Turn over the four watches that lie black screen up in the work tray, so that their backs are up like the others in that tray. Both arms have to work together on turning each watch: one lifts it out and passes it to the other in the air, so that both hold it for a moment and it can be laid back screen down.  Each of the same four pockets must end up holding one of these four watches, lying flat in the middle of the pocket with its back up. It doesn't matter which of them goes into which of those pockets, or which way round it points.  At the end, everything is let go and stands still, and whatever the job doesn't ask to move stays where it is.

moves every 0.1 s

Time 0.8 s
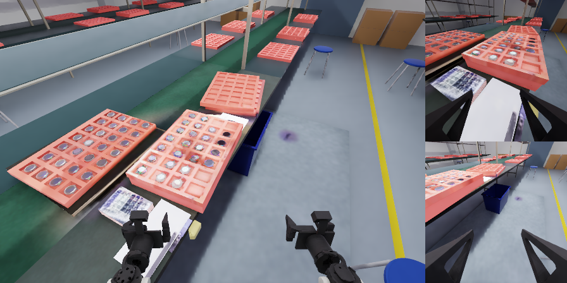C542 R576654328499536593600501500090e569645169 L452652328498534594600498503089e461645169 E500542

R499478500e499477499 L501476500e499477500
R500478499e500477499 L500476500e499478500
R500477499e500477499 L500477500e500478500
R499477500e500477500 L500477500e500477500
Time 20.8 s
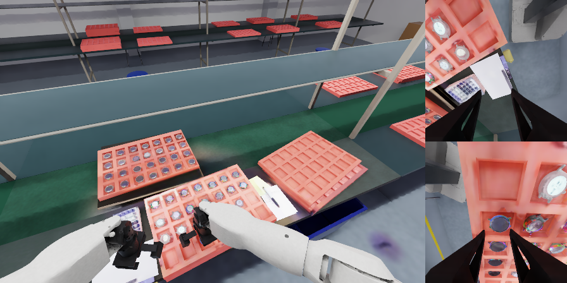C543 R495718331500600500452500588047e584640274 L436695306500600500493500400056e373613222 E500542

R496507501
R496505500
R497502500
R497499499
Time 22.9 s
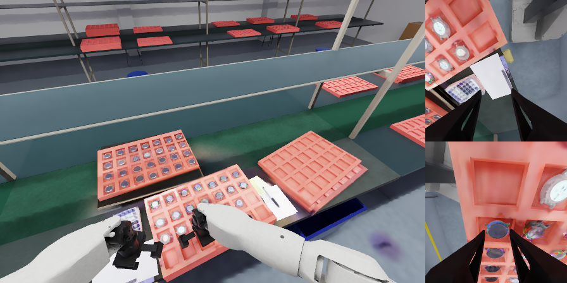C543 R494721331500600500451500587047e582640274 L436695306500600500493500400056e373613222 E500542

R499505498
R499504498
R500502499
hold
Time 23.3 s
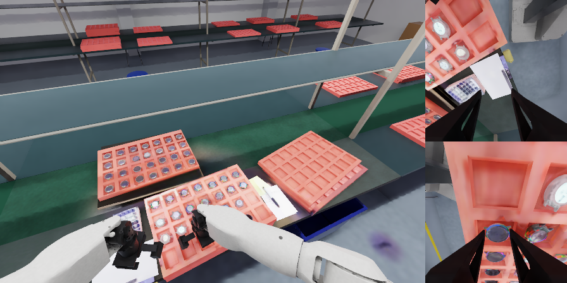C543 R494722331500600500451500587047e581641273 L436695306500600500493500400056e373613222 E500542

R500499499500500500486
R500499499500500500487
R500500499500500500491
R500500499500500500491
R500500499500500500491
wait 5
R500496499 L501498502500501499500
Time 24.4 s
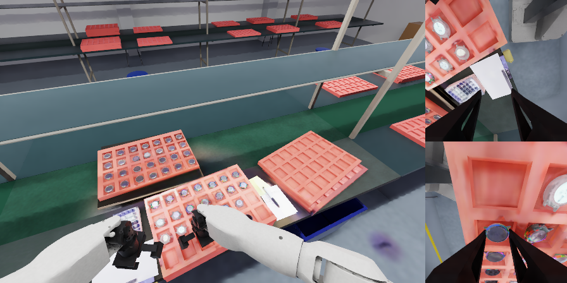C543 R494722331500600500451500587043e581641273 L436695306500600500493500400056e373613222 E500542

R500493499 L503498505500501497500
R500485499 L506497510500500493500
R500476501 L507496515500500490500
R502469505499502501490 L510495521500501486500
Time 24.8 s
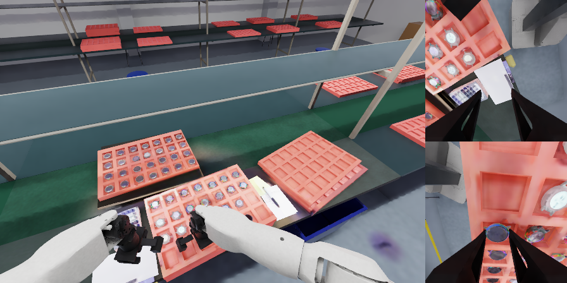C543 R492719328500600499450501586043e582641273 L439694310512599500491501400056e374615223 E500542

R503466508498504503490 L513495523500501482500
R502463511495508507490 L516494529500501478500
R501464511492510510490 L517494531500502475500
R501470510487514515490 L518494533500502473500
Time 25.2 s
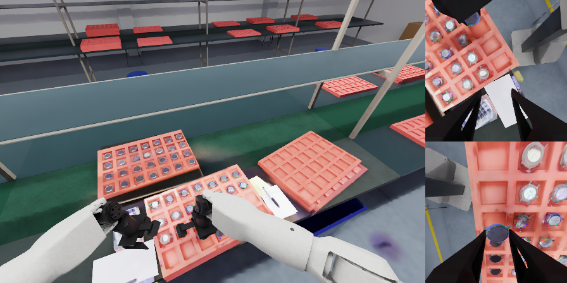C543 R491705332486599491460503591043e586640274 L445692321544590499489504401056e378620225 E500542

R500476509484517519490 L519493534500501472500
R500484506480521523490 L519491536500501471500
R500489505477523525490 L519491536500501471500
R498489505476524527490 L520492533500501471500
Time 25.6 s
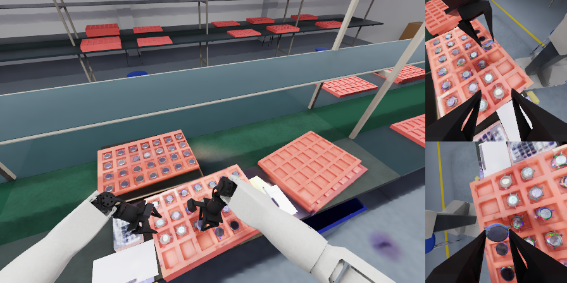C543 R491697336449582474486522597043e586644266 L452689334576565497489508401056e389630232 E500542

R495488505476524527490 L522492530500502470500
R491486503476523528490 L524493524500502471500
R490485504475523529490 L526495521500501473500
R491486504476523529490 L529496514500501477500
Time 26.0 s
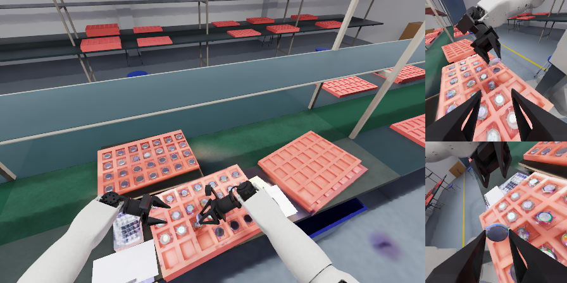C543 R489691340413544477503551586043e579652254 L460687342595531494490512401056e403639241 E500542

R491487504476523528490 L530497509500501479500
R492489501478520525490 L529498503500501483500
R491490500481518522490 L528499502500500487500e516504510
R493491500485514518490 L526499499500501492500e507500507
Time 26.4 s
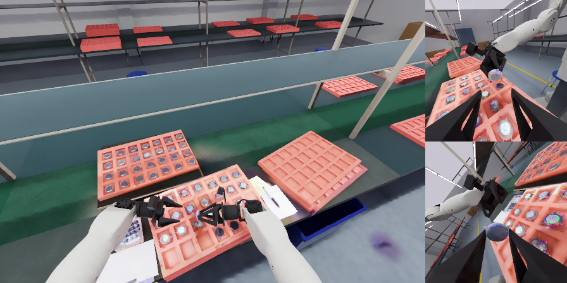C543 R488689342400509498505575566043e568657242 L473687342599508492491514401056e413644245 E500542

R494491500488511515490 L523498500500501496500
R497493501493507510490 L516495504
R499492503496505507490 L516497502
R500492504499502504490 L513499500e497496503
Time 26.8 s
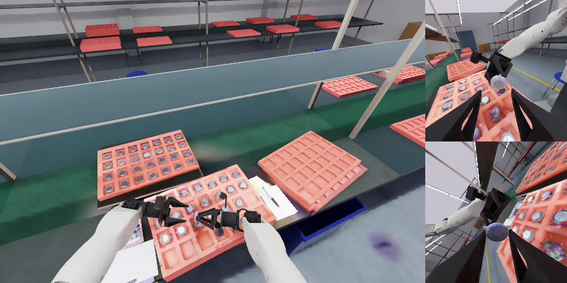C543 R486689341400497507502582557043e561658236 L478687342600506493492514401056e414644246 E500542

R501492504e508498503 L510499499e494494504
R501493503e510498504 L502497501
R504494504 L495495505
R507494507 L496495504
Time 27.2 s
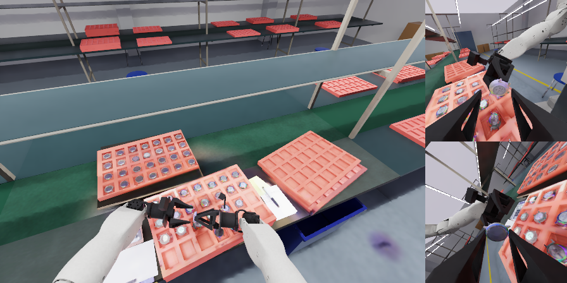C543 R485688341400495507500582557042e563658236 L481687342599506492491514401056e414643247 E500542

R505493506 L499497502
R502494504 L499498501
R501496501 L499498501
R501498500 L499498501
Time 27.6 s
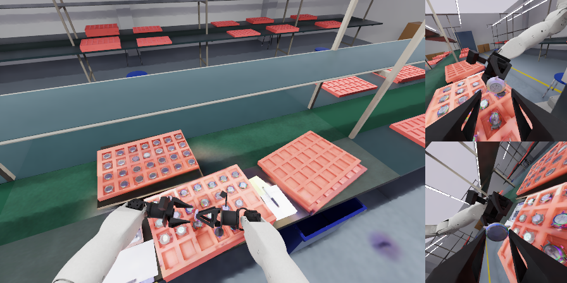C543 R486687342400495508501582557042e563658237 L481687342600506492491514401056e414643247 E500542

R500498500
R500498500
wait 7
L502500500
L504500499
L509501499
L513502498
L515502497
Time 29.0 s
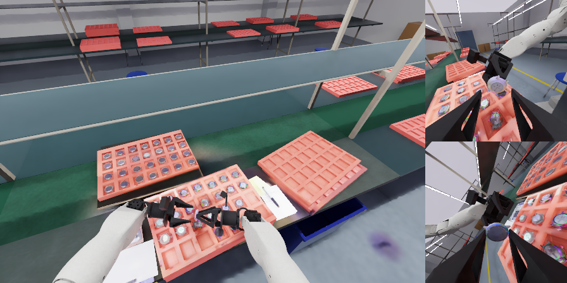C543 R486687342400495508501582557042e563658237 L482687343600506493492515401056e414643247 E500542

L517500497e501498502
L514499498e499497502
L508499498
L502496502
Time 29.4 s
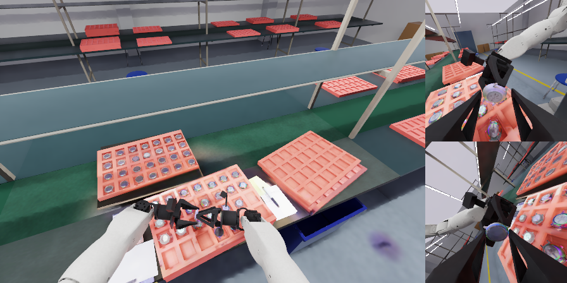C543 R486687342400495508501582557042e563658237 L488688341600506492491514401056e415643247 E500542

L500497502
L500498501500500500476
L500499500500500500476
L501499500500500500487
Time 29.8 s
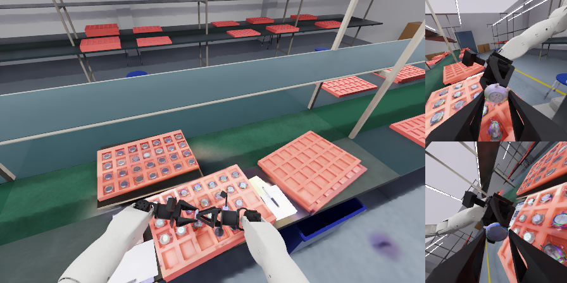C543 R486687342400495508501582557042e563658237 L488688342600506492491514401042e415643247 E500542

L501499500500500500490
L500499500500500500491
L500499500500500500491
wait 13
R500499500500500500514
R500499500500500500514
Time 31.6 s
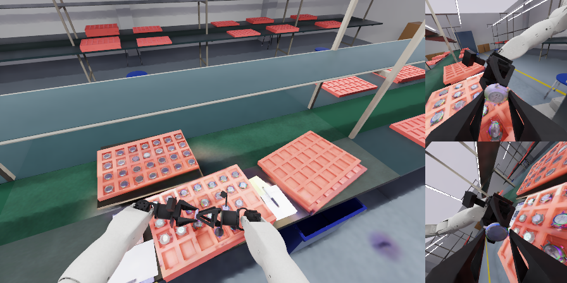C543 R486687342400495508501582557049e563658237 L488688342600506492492515401042e415643247 E500542

R500498500500500500510
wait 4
R503500499
R506500499
R513500499
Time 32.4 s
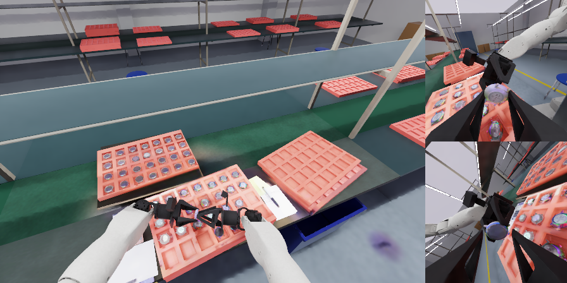C543 R487687342400495507501582558055e564658237 L488688342600506492492515401042e415643247 E500542

R519499498
R526500498501499498500 L501499499500500501490
R531502497502498496500 L501500499500499503490
R536504497505494492500e539496507 L502503497500499508490
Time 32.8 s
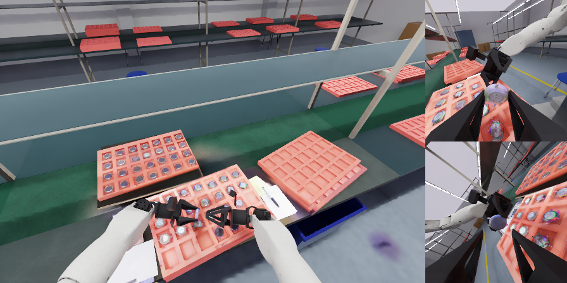C543 R497687341400498505501580560055e572658237 L489688342599509493492515401042e414643247 E500542

R540504497508491488500e546493513 L501505494500499513490
R545504500513487482500 L501508491500499518490
R550500507517485480500 L502510490500499522490
R548499508521481476500 L503511489500499526490
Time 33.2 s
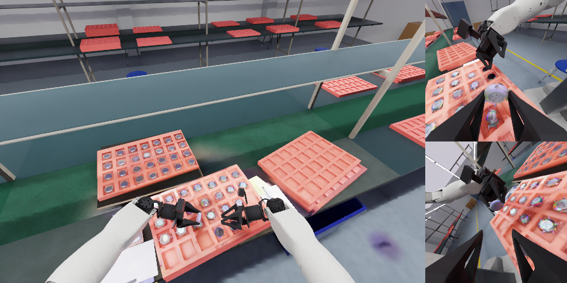C543 R513691339404523486506567574055e591653244 L490692340593536495490512401042e407640245 E500542

R546500508523478472500 L504510489501498529490
R544500508524476470500 L504509488501498531490
R543498511524476471500 L504508489501498531490
R542497512524477472492 L505506493501498531490
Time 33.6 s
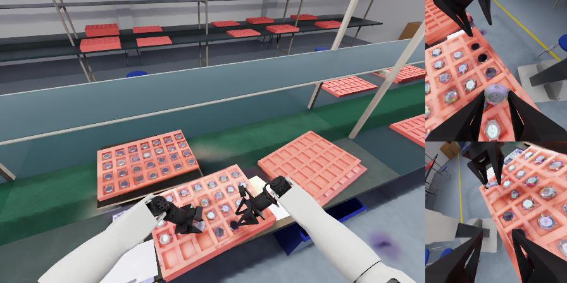C543 R528693341430566472498538593053e608643257 L492700334568574497490506401042e401636245 E500542

R541498511524477471492 L506506494501498531490
R540498509524477472500e536466522 L506506495502498531490
R539498508523477472500e533467519 L506506496502498530490
R538497510521479475500 L509507498501499525490
